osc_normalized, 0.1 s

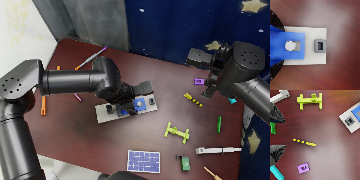R 506 -181 196, -11 3 -99, 99 -11 -11, 45. L 421 93 22, 12 -23 -97, -88 -47 0, 58. Camera 148 14 969, 35 9 -93, 26 -97 0

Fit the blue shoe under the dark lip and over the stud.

[0.000, 0.000, 0.000, 0.000, 0.000, 0.000, 0.04, -0.001, 0.008, -0.003, 0.005, 0.010, 0.000, -0.50]
